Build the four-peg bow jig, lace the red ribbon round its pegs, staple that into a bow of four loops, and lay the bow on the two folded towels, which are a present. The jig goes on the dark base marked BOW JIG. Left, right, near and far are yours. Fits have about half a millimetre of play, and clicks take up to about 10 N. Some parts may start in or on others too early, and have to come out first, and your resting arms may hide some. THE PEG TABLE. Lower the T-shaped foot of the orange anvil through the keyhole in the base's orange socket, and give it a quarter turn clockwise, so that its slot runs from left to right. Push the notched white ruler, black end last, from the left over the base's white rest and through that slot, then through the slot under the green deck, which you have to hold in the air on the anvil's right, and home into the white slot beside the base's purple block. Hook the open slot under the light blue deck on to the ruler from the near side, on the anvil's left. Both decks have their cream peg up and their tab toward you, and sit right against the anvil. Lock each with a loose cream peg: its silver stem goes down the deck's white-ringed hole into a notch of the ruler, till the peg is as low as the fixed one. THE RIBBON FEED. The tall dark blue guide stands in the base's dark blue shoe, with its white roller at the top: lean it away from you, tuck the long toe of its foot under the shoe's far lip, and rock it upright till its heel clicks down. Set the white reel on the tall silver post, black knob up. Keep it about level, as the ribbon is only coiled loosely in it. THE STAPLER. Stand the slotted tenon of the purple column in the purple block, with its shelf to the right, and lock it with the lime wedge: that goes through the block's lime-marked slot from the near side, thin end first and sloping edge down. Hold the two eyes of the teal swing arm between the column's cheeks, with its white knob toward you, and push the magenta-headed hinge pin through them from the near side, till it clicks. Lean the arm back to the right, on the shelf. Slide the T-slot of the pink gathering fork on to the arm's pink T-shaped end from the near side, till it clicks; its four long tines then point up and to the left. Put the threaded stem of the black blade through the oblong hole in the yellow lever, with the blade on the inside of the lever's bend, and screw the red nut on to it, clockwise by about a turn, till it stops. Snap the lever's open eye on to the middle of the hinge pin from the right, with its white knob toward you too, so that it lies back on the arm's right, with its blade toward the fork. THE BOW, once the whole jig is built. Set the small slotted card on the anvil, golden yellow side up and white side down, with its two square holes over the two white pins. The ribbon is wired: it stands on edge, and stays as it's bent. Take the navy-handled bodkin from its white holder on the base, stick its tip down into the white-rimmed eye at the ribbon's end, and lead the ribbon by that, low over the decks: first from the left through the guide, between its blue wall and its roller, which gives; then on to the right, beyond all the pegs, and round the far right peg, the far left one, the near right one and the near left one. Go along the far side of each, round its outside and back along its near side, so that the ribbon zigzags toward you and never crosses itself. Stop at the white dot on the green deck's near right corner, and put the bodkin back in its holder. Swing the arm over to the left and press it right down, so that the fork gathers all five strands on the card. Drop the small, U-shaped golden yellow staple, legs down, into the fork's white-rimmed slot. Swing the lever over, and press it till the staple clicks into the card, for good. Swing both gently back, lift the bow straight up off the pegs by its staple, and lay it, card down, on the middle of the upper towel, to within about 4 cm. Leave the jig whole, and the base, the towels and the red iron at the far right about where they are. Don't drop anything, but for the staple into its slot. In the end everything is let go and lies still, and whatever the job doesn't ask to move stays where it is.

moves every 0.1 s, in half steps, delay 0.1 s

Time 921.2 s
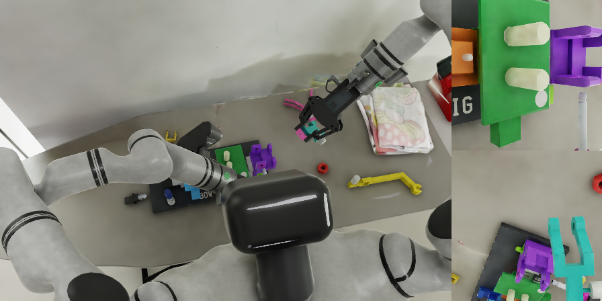C561 R542673358441575471558514420024e614617336 L529697332568573506571432516015e423629307

R461412506482510529490e490500507
R477446503489504520490e493500505
R490478502495502509490e496500502
R496496500
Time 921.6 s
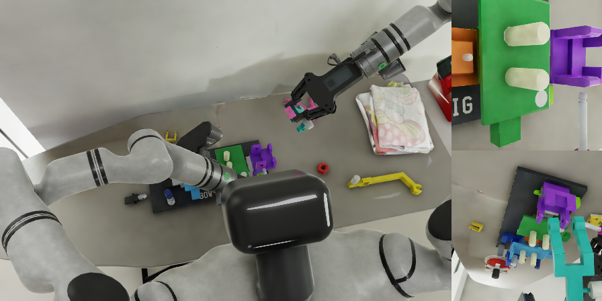C561 R534655359424556467548514413024e612617337 L529697332568573506571432516015e423629307

hold
hold
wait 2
R490508498496504506490e503516497
R468526492483512521490e508552483
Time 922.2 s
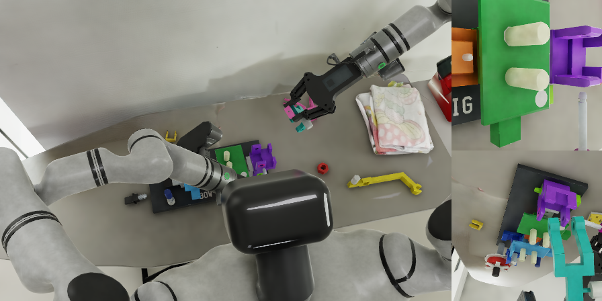C561 R533655359423555467547514413024e612619337 L529697332568573506571432516015e423629307

R446542486469522535490e510594467
R437544486462530543490e509614450
R445530493464532542490e506604443
R466516502475524528490e502570455
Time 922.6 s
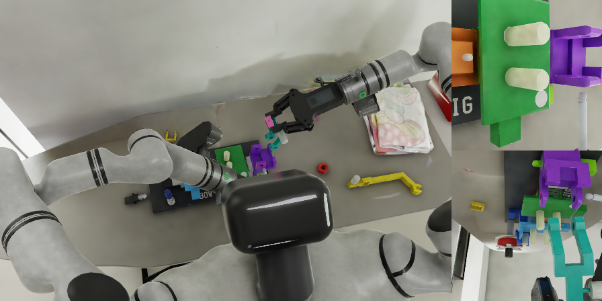C561 R522661357408528473529505405024e614634331 L529697332568573506571432516015e423629307

R487506501490510511490e499530478
R496498502
hold
hold
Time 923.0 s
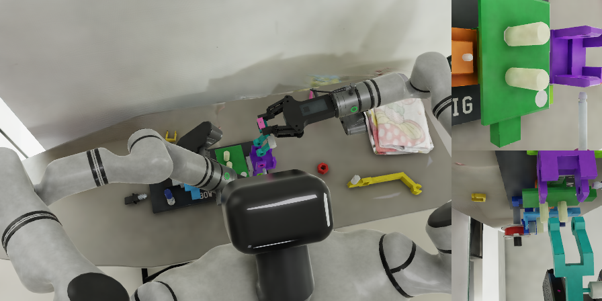C561 R519663357404518478522500402024e614641326 L529697332568573506571432516015e423629307

hold
R500504500
R500506500
R499508498
R499510498
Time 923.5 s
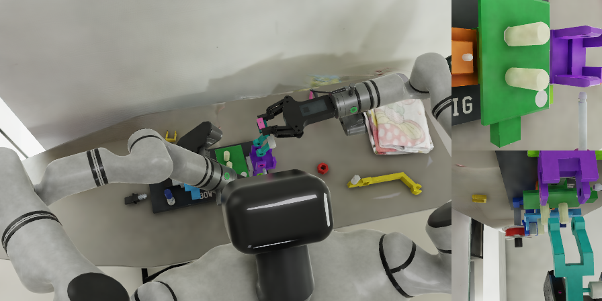C561 R519663358404518479522500402024e614642326 L529697332568573506571432516015e423629307

R499512498
R499510498
R498510496
R500508496
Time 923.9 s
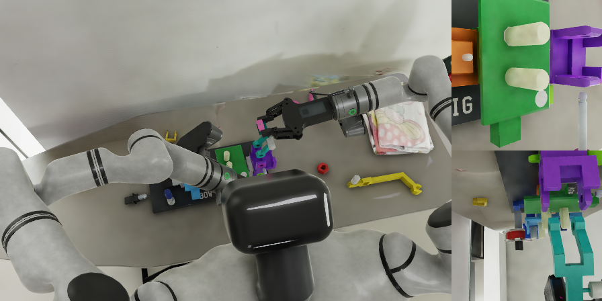C561 R519665358404518479522500402024e613642326 L529697332568573506571432516015e423629307

R501504497
hold
hold
hold
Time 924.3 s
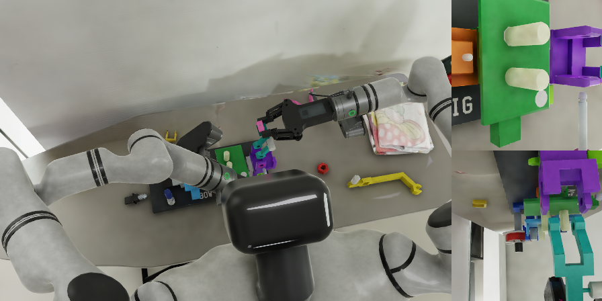C561 R519666358404518478522500402024e613643326 L529697332568573506571432516015e424629307

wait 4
L499500503505494507490
L498500505510488513490
R502504499 L500498504510494509490
R502508499 L499500503506500504490
R500508500
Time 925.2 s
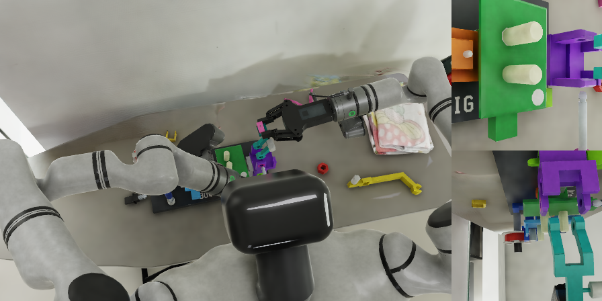C561 R520666358404518478522500402024e613643326 L529697332564576513574435517015e425627309

R500510500
R500510500
R500510500
R499510498
